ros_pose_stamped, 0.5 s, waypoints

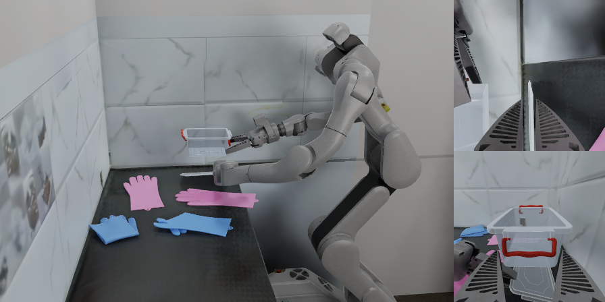R 391 -285 157, 97 3 -26, 3 -100 1, 115. L 424 -230 57, 1 -93 -37, 0 37 -93, 21. Camera 598 1721 872, -10 -93 -34, -99 10 0
right_pose: {position: {x: 0.3907, y: -0.2854, z: 0.1574}, orientation: {x: -0.792, y: -0.016, z: -0.610, w: 0.007}}
right_gripper: {position: 0.1151}
left_pose: {position: {x: 0.4242, y: -0.2303, z: 0.0566}, orientation: {x: -0.003, y: 0.828, z: -0.560, w: 0.003}}
left_gripper: {position: 0.0214}

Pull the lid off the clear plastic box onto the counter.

right_pose: {position: {x: 0.3907, y: -0.2853, z: 0.1575}, orientation: {x: -0.792, y: -0.016, z: -0.610, w: 0.008}}
right_gripper: {position: 0.0760}
left_pose: {position: {x: 0.4247, y: -0.2150, z: 0.0289}, orientation: {x: -0.003, y: 0.875, z: -0.485, w: 0.004}}
left_gripper: {position: 0.0223}
